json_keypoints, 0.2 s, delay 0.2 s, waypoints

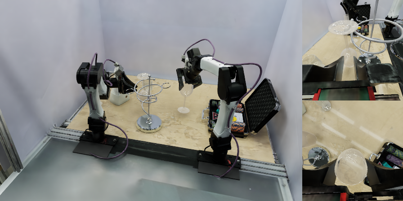R 334 -100 191, 52 35 -78, 49 -87 -7, 76. L 265 182 190, 25 -97 2, -96 -25 -10, 30. Camera -829 -173 859, 81 19 -55, 23 -97 0
{"right": {"points": [271.7, -142.4, 284.0, 311.0, -58.2, 194.1, 357.6, -142.0, 187.4]}, "left": {"points": [235.2, 298.5, 188.0, 241.1, 176.1, 187.4, 289.1, 188.5, 192.6]}}

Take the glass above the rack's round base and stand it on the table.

{"right": {"points": [277.2, -142.2, 265.1, 326.9, -68.8, 174.6, 365.0, -140.1, 173.9]}, "left": {"points": [236.5, 298.6, 182.6, 247.3, 176.6, 183.9, 294.2, 190.7, 187.3]}}
